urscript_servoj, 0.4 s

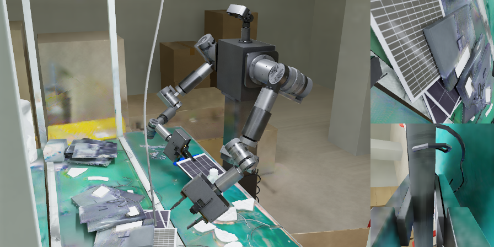R joints 141 -86 -155 -56 111 71 -7, 307 86 104, -41 81 -43, 34 -30 -89, 11. L joints -118 -85 47 -98 -27 99 -20, 551 615 164, 67 -28 -69, 53 -48 70, 80. Camera 951 1735 944, -32 -88 -34, -94 35 0
servoj([2.4629, -1.5007, -2.6981, -0.9764, 1.9451, 1.2347, -0.1256]) # right
rq_move(221) # right
servoj([-2.0536, -1.4846, 0.8276, -1.7069, -0.4712, 1.7361, -0.3522]) # left
rq_move(1) # left

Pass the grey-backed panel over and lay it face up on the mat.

servoj([2.4679, -1.5401, -2.7440, -0.9002, 1.9750, 1.2530, -0.0275]) # right
rq_move(255) # right
rq_move(0) # left
